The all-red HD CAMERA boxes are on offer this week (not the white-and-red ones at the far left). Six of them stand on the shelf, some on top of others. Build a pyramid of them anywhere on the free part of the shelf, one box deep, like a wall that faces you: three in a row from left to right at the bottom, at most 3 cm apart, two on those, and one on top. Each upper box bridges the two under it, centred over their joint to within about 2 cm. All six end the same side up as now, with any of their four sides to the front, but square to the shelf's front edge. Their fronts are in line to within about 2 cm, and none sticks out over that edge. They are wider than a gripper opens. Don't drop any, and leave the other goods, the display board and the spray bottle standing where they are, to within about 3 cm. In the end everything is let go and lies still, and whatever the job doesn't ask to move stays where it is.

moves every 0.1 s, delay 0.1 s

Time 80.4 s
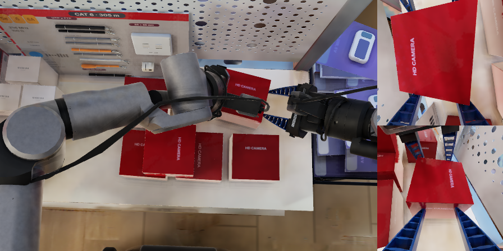C579 R539731305425558531525483595051e596664222 L511732311531592526477534409051e437643265

R494496501 L512493497500501497500
R494495501 L513494497
R494495500 L512494497
R494495500 L512494497501502497500
R494476498500498502500 L511474494501501497500
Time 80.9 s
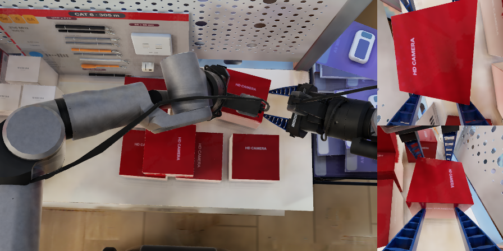C579 R539731305425558531525483595051e597664221 L512731311531592526477534409051e437642265

R493457495500498502500 L510455490
R494447494502498502500 L510444490501501497500
R494448492502497502500 L510445487500500497500
R493468489501497502500 L509465485
R492486488501497502500 L509483484501500497500e494498500
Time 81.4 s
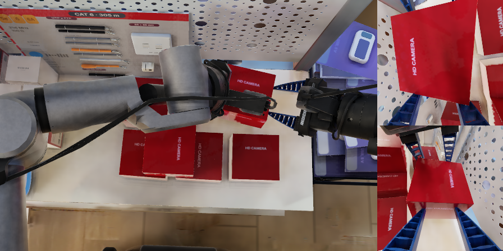C579 R538713302423557529523483596051e603655218 L511713307530591527480534408051e432633267

R491496486500497503500 L507492481500499498500e495503500
R492495486500497503500 L508492482
R492494487500497502500 L508492483500500497500
R491494487500497502500 L507492483501499497500
R491494486500496503500e501504493 L506493482501499497500
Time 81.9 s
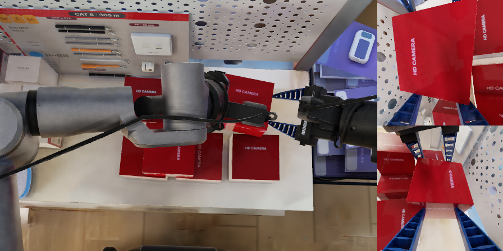C579 R537711296421556526519482597051e605653215 L509711300529592528484534407051e429632266

R491495486500496503500e501505493 L506493482
R491496491500498503500 L507494489
R491496491500498503500 L507494489500500498500
R491495488500497503500 L506494485
R490494485500497503500 L506493483501500497500
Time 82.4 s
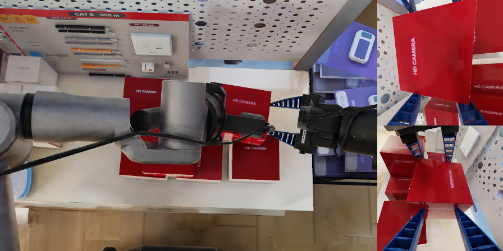C579 R535711291419555523515482597051e606654212 L507711294528592529487534407051e427631266

R491494486500497502500 L506493484501500497500
R491495486500497503500 L506493484501500498500
R491495486500497503500 L506493484501500498500e498503500
R491495485500497503500 L505493483500500497500e498503500
R491494485500496502500 L506494483500499497500
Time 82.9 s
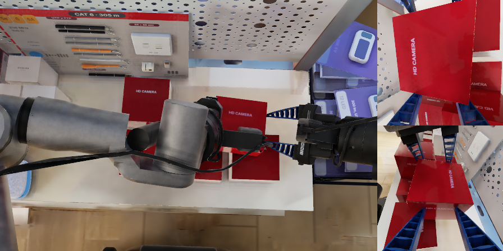C579 R533710285418553519512482598051e607653209 L505710287526592530490534406051e426631266

R492495490500497502500 L507494489501500497500
R493496490500498502500 L508494490501501497500
R492496488499498503500 L507495487501500497500
R491497487499497503500 L506495486
R491496487500497503500 L506496487500500497500
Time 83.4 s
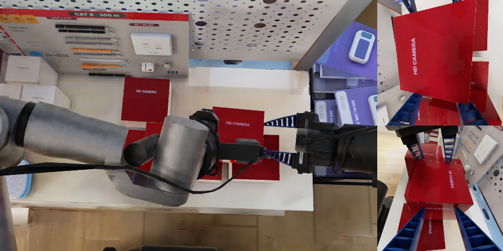C579 R532710280416552516508482598051e607653207 L504710281526591532494534406051e425632266

R491496488500497502500 L506496488e503491501
R492496489500497502500 L507495489501500497500e505489501
R493496490500498502500 L507494491
R493497491499498502500 L508494492501501498500
R493496492499498503500 L508494493
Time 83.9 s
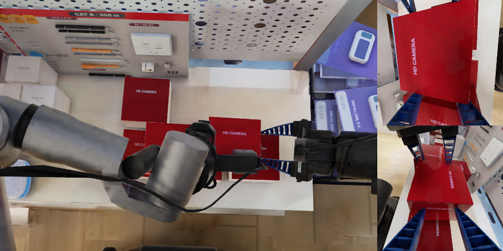C579 R530710276415552514505482598051e608652205 L503710276525591532496534406051e425629266

R493496492500498503500 L508495493
R494497494 L508495495501501497500e504489500
R494498496 L508497497501501497500e505489500
R494499497 L508497499501501497500
R494501496 L508499498
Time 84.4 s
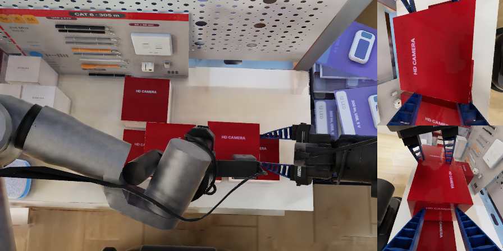C579 R530711274415551513504482598051e608653204 L502711274524592532497534406051e427627266

R494501496 L509499498501501497500
R494502496 L509499498501502497500
R494501496 L509499498501502498500
R495501496 L509499497e505494500
R495501497499499502500 L510499498500501497500e505494500
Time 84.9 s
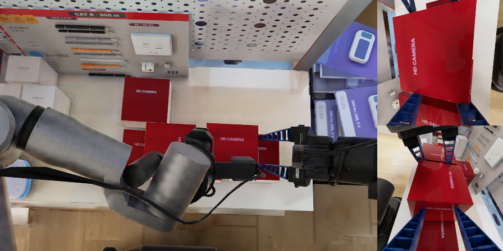C579 R529712273415551513504482598051e608654204 L502713273524591533498534406051e427628266

R495501497 L509498499501502497500
R494501497 L509498499501501497500
R495501498 L510498499501501497500
R495501498 L510499499500502497500
R495501497 L509499499500502497500
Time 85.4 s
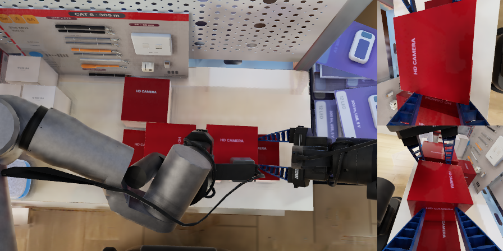C579 R529714273414550512504482598051e607655204 L502714273524591533498534406051e428627266

R495500497 L509499499500501497500
R495500497 L510497499500501497500
R495499497 L510497499500502497500
R495499498 L510496499500502497500
R495499497 L510496499500501497500
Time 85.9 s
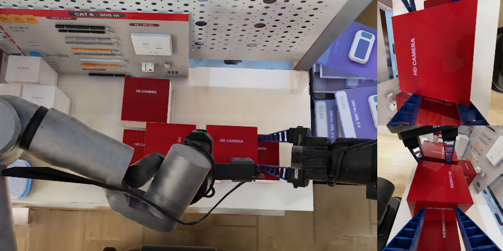C579 R529715273414550512504482598051e607655204 L502715273524591533498534406051e428628266

R495499497 L509496499500501497500
R495499497 L509496499500501497500
R495499497 L510496499501502497500
R500500498 L504498500501502497500
R505501499 L498499500500501497500
R505501499 L498499500
R506499500 L495498501
R507497500 L494496501
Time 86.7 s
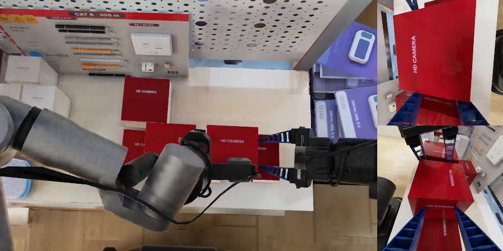C579 R531715273414549511503483598051e607655204 L501715273527591532498534406051e425627266

R506491500 L494490501
R504486500 L497485500
R502470501 L498468502
R503458501 L497455503
R498470504500500498500 L495466508501501498500
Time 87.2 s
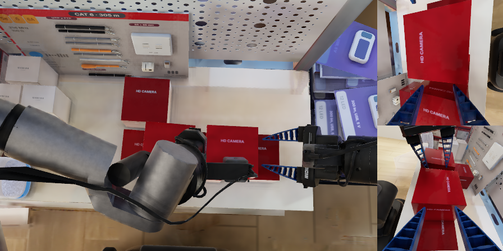C579 R532708272413549511503484599051e608651203 L499709272526591531498533406051e422623265

R492489506499500496500 L491485510500501498500
R491496506 L490496506499500499500
R491497506500500498500 L491498506498500498500
R490500507499501497500 L490499507498501497500
R487500508 L488500510498500497500
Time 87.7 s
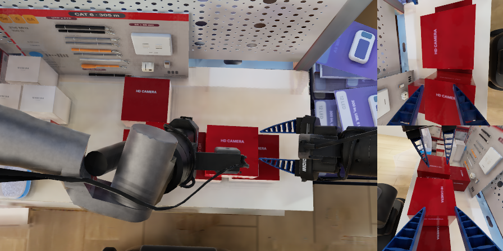C579 R529701275416553511503485599051e609646207 L495700276530591529496532405051e414618262

R486500508500500498500e496506511 L488501509497500498500
R487500508499500497500 L488501509497500498500
R486499508499500497500 L488500510498500497500e481507492
R486499509500500497500 L487500510498500497500e481508492
R486499508500500498500 L487501509497500498500
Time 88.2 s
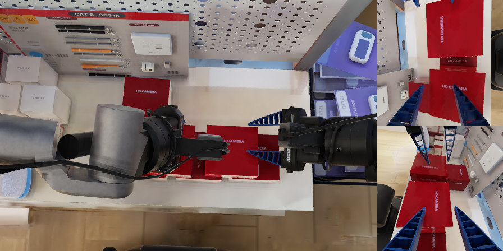C579 R523702279419558511504487599051e608648213 L489701280534591525496528404051e404619259

R491499505 L492500506
R491500505499500499500 L493499506499499498500
R490501507499501497500 L491500507499500497500
R487500509499500497500 L487501510498499498500
R486499508499500498500 L487500510497500498500
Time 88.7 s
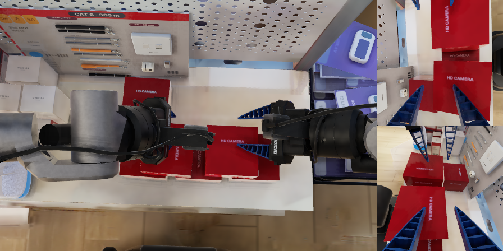C579 R518702283422561510504488599051e605649218 L484702283537591521496524403051e398621255

R487500508499500498500 L488499510498500497500
R487500508499500497500 L487500510498499497500
R487500508499500497500 L487501509498500498500
R487499509500500497500 L487500510498500498500
R492500505 L492500507
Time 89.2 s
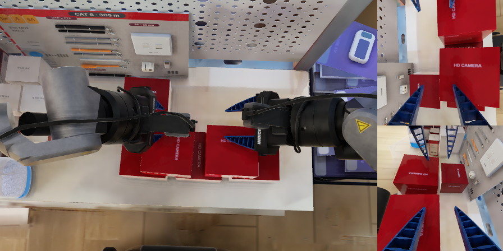C579 R512703287425565509504490599051e602650226 L478702287541590516495520402051e393621252

R491500505499500499500 L492500507498499498500
R490501507498501498500 L491500507498500498500
R487500508499501497500 L487500510498499498500
R487500508499500497500 L488500509498500497500e492509494
R487500508499500497500 L487500510498500497500e493510495
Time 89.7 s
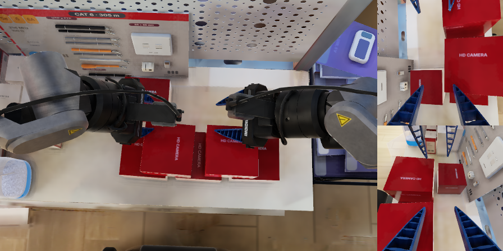C579 R507704290428569509505492600051e598650232 L473703291544589513495517402051e390623250

R487500509 L487501509497499498500
R487501508499500498500e487506513 L487501509497499498500
R488502507498500497500 L487501509498500498500
R491499505 L491500506
R492501505500500499500 L493502506499499499500
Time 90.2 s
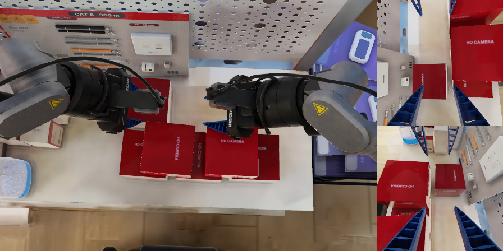C579 R501704294431572507505494600051e592652239 L467704295547588509495513401051e387626248

R491505506499501498500 L491504507498500498500
R488506507499500497500 L488506508497500498500
R488506507499500497500 L489506508497500498500
R489505507499500498500 L490506507498500498500
R489506507499500498500 L490506507498500498500
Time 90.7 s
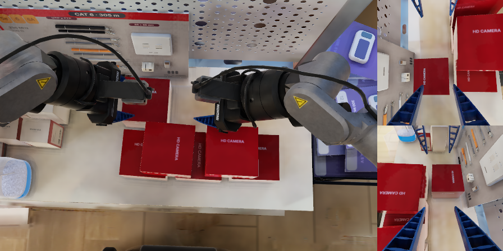C579 R496707297434575507505495600051e586653243 L462706298550586505495509401051e387629247

R492504505 L493504505
R492505504499500498500 L493505505498499498500
R492507506499501497500 L492506506
R489508506499500498500 L490509507498500498500
R490508506499500498500 L492508506498500498500
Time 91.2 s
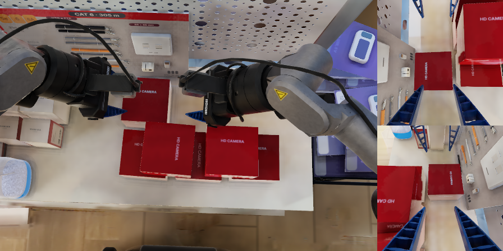C579 R492710300437578506505497600051e580653248 L458710301553585503495507400051e387632248

R490509507498500498500 L491509506497499498500
R490508507498500498500 L491508507
R490508506499501498500 L491508507498500498500
R491508506500501498500 L492507506498500498500
R494505503 L494504504
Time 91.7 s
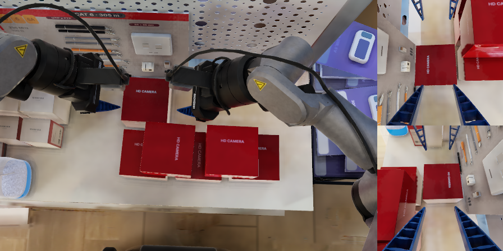C579 R487715303440580504506499600051e573654252 L453714305555583500495503400051e389636249

R495505503499500499500 L496505503
R495507504 L497506503499501499500
R495508503 L496508502
R496508502500500499500 L497507503499500499500
R496507502 L497506502
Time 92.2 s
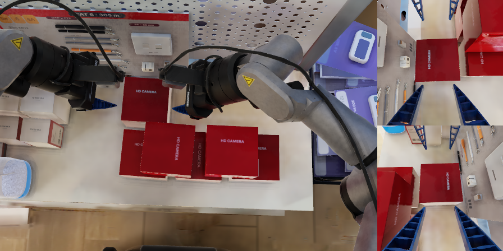C579 R485718305442581504506500600051e569655253 L451718306556583498494502400051e391639250

R496505503499500499500 L497505502499500499500
R497504503 L498503502e502508500
R498504501 L500503501
R499505500 L501504501
R500505500 L500505501
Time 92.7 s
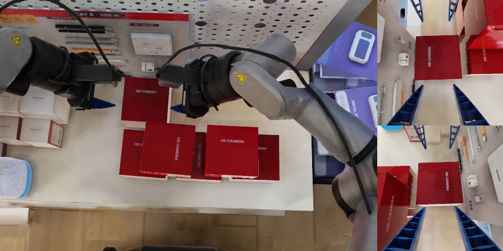C579 R484721306443582503505500600051e566656254 L450721307557582497494500400051e392643250

R500505499 L499504501
R500505500 L499504500
R500505500 L499504501
R500505500 L500504501
R500505500 L500504500
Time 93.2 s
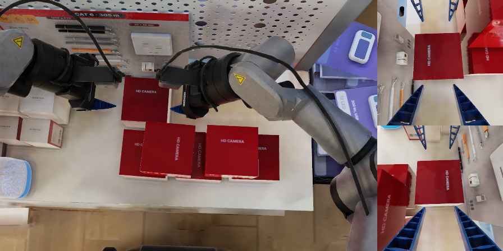C579 R484723306443582503505500600051e565657254 L450723307557582497494500400051e393644250

R500505500 L500504500
R500504500 L499504500
R500504500 L499504500
R500505500 L499504500
R500505499 L499505500
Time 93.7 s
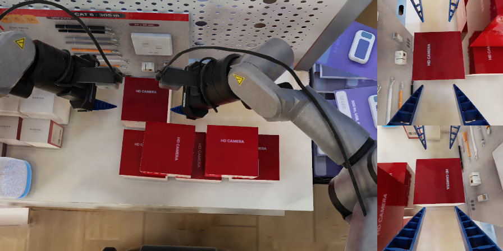C579 R484725306443582503505500600051e565658254 L450724307557582497494501400051e393645251

R500505499 L499505500
R500503500 L499503500
hold
hold
hold
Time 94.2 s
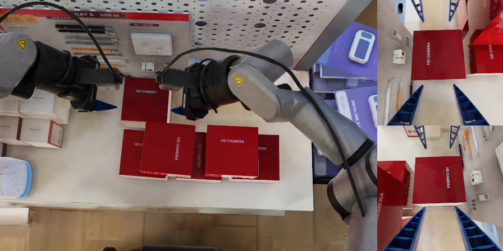C579 R484726306443582503505500600051e564659253 L450726307557582497494501400051e394646251

R499506500 L500506500
R499512500 L500512500
R499516499 L500516499
R499516499 L500516499
R499515499 L500515500
R500514499 L500514500
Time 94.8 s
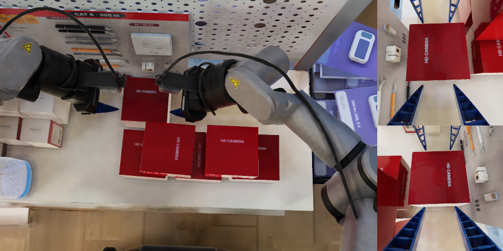C579 R483732306443582503505500600051e563661253 L450732307557582497494501400051e396649251

R494508499 L506508499
R489502499 L512502499
R487497499 L514497499
R489495500 L512495500
R491493500 L510493500
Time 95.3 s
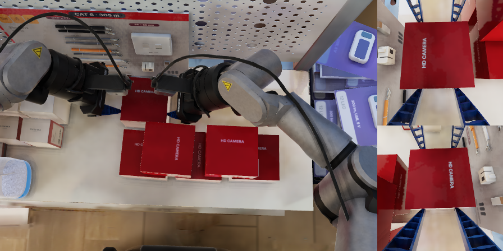C579 R481735305444582503506501600051e560662253 L452735307556583497495500400051e397650252

R491491499 L510491500
R491486499 L510486500
R492482499 L510483500
R492468500 L510468500
R493455500 L510455500
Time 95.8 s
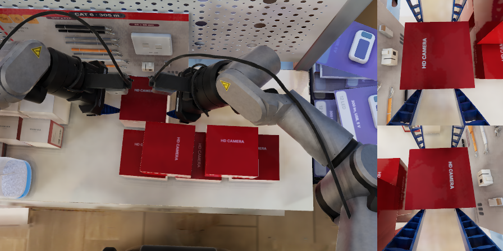C579 R480731305444583503506501600051e560660254 L452731306555583497495500400051e396648251

R493466502 L510466502501501497500e494490498
R493484501 L510484502501501497500e499501499
R493494499 L510495499
R493495499 L510496499
R493495499 L510496499
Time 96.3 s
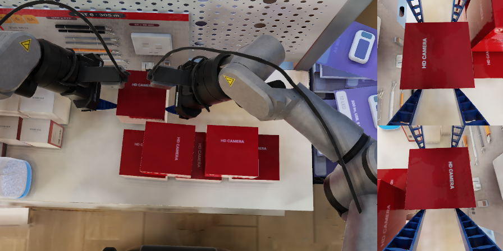C579 R480723306444583503506500600051e563656255 L452722307556583498495500400051e393644250

R493494499 L510495499
R493494499 L510495499
R493495499 L510495499
R494475498 L511476498
R496455496 L512456497
R496443499 L513443499501501497500
R497444498 L513444498501501497500
R497444497 L514444497501501497500
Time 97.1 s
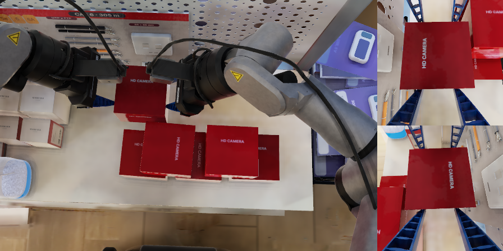C579 R481708304444583502506501600051e566650256 L453708305556583497496499400051e390638250

R497444497 L514444497501501497500
R498457496 L514457496501501497500
R499470495 L515470495501501497500
R501484491 L518483491501501497500
R503489489 L519488489501501497500
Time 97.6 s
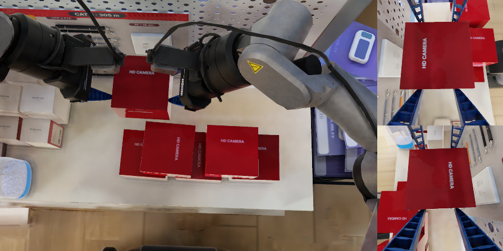C579 R484691302444583503506501600051e570641257 L456691303556583497496499400051e388629248

R504493488 L520491488501501497500
R503494488e514492495 L520492488500501497500
R503494488e514491495 L519492489500501497500
R504493489 L520492489501501496500
R503493489 L519493489501501496500
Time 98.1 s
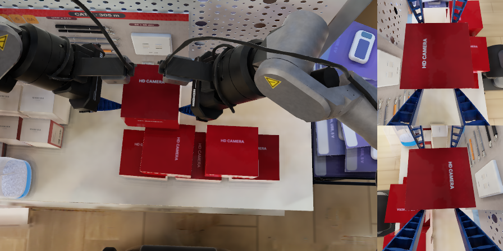C579 R489690297445583503506501600051e577639254 L461689298557582497496499400051e386628247

R503493489500499502500 L519493489501501497500
R503493489 L519493489
R503493488501499503500 L519493488501500497500
R503494488501499503500 L519493488501500497500
R503494488500499503500 L518494488500501497500
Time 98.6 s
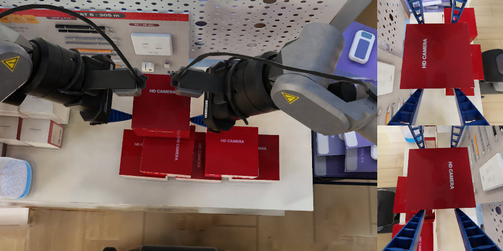C579 R495689292445584503505500600051e583638250 L466689293558581498497500400051e385627245

R503494488 L518494488500501497500
R503494489e512493492 L519493489501501497500
R503494489e511492492 L518493489501501497500
R503493489 L518493489501500496500
R503494488 L518493488501500497500
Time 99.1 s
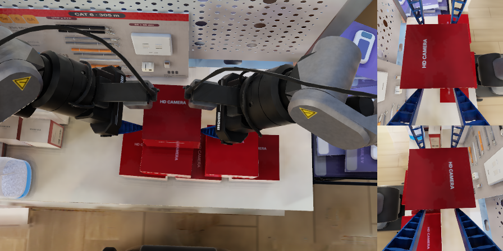C579 R500689286445583502505500600051e590636246 L471688287560580498497499400051e384627245

R503494488 L518494488501501497500
R503494489 L518494489501501497500
R503494489 L518493489501500497500
R503494489 L518493488501500497500
R503494489501499503500 L518493489501501497500
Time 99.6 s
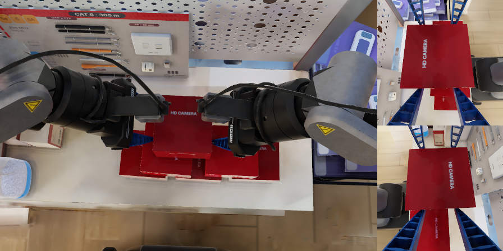C579 R505688281445583502505501600051e595634241 L477688282561579498498499400051e384626244

R503494489 L518493490501501497500
R502494490 L518493490501501497500
R500494492 L515493492501501497500e501505502
R499495493 L514494493501501497500e501505502
R499496493 L514494492500500496500
